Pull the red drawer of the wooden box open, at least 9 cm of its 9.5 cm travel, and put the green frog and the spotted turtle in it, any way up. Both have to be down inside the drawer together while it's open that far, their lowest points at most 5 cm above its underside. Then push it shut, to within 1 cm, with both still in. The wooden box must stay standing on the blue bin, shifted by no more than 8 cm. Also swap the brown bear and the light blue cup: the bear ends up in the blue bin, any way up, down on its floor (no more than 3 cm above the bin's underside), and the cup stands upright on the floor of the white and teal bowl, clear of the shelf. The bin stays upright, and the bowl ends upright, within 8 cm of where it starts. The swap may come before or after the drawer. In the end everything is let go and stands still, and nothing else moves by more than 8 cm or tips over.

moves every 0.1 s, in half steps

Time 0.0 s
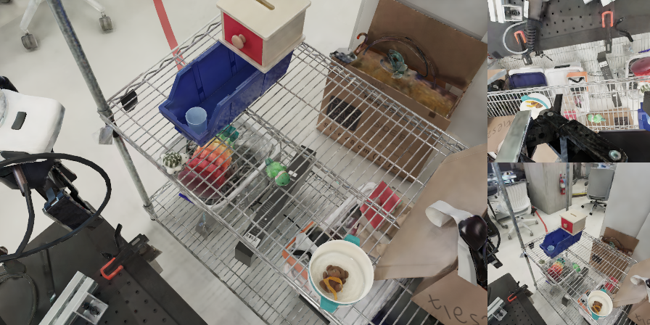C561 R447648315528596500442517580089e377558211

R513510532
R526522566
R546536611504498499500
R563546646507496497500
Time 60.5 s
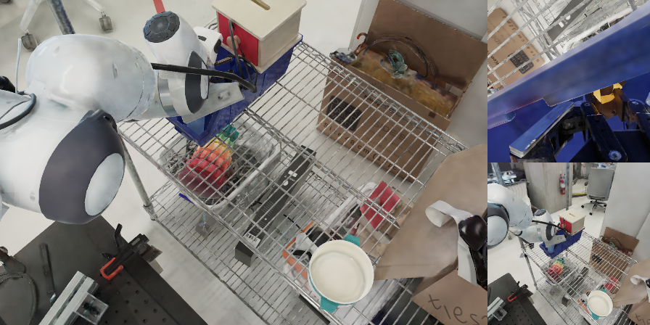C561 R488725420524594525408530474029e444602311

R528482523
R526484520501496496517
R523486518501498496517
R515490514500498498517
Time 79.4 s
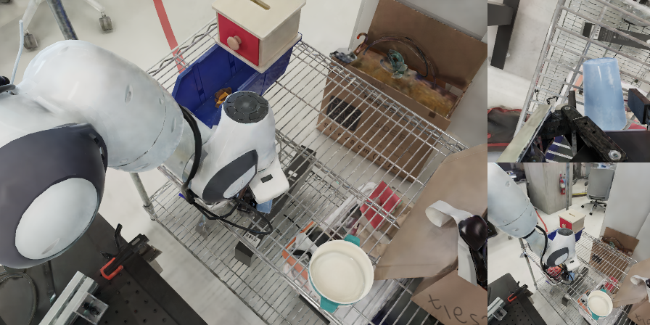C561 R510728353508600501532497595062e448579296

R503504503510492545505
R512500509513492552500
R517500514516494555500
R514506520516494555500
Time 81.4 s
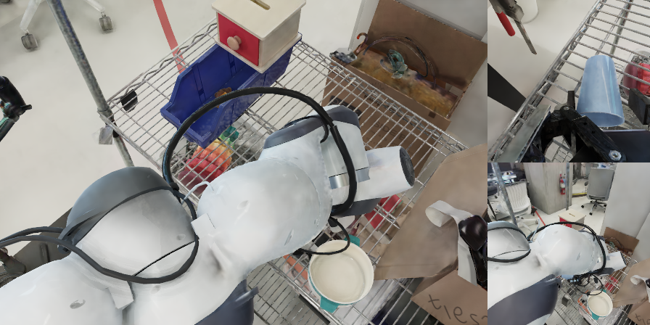C561 R510729353431571515522501598059e481610281

R507502504501502502460
R503500503502500500460
R500498502500500500460
R496498501500498500460
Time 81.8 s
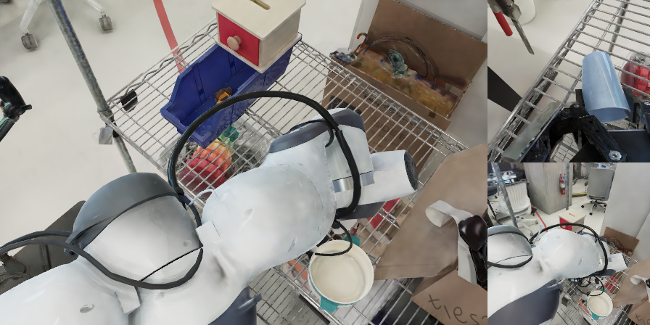C561 R511729353431570516523500597047e482612280

R496498499498498500460
hold
hold
hold
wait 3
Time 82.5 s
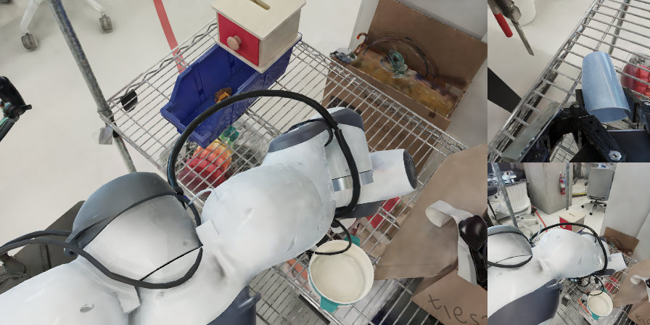C561 R511729353430570516522500598047e482612280

hold
R501500496
R503500495
R501500496
hold
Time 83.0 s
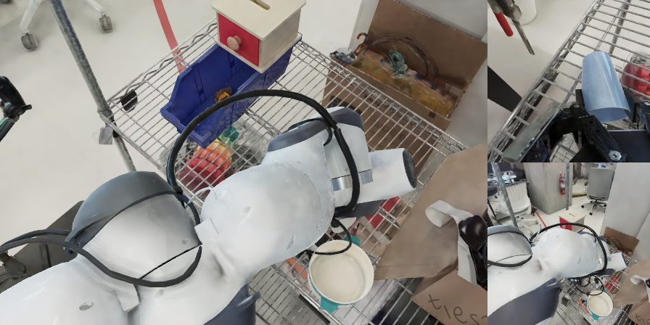C561 R511729353431570515522500598047e482612280

hold
hold
R500466498
R500432498
R512410484495502487490
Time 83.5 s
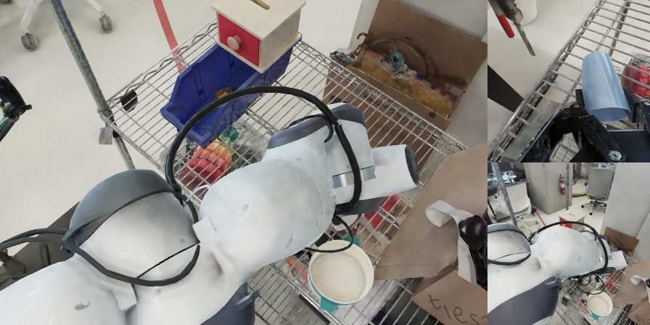C561 R511727354430570515521500598047e481611280

R521398470491504475490
R536402441482506453490
R547408421476506435490
R550422407472508424490
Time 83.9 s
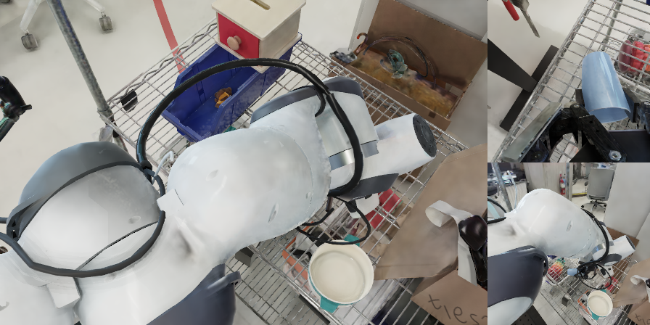C561 R522712348449585510523502597047e475592279

R546430400473508420490
R543442395473508420490
R541452393475508420490
R541462393478508419490
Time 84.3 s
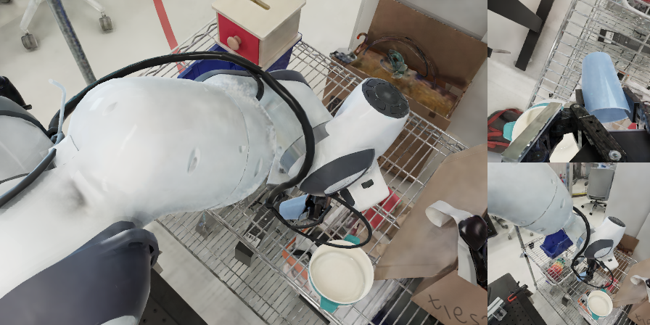C561 R534702335489599497528506596047e461573278

R544466397480508419490
R543474403484506420490
R543478409485506423490
R537490420488504429490
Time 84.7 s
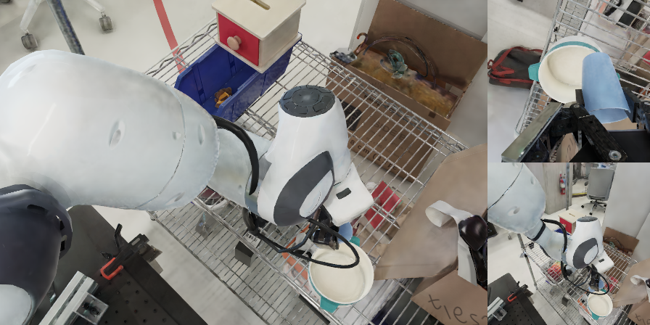C561 R547697320531594484533505594047e449565280

R533500430490502436490
R525514446494502447490
R524528458496500456490
R515550479498498471490
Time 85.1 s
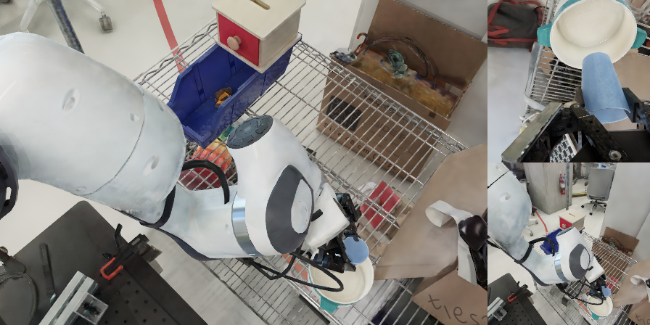C561 R552695310556580478537500593047e440567289

R508566492498498481490
R502580500500496492490
R499586504
R501568506
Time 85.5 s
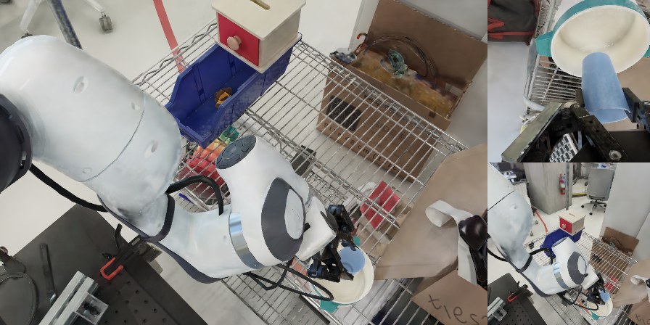C561 R552703309560577477537499593047e437576299

R503548507
R502532509
R500522510
R498518510
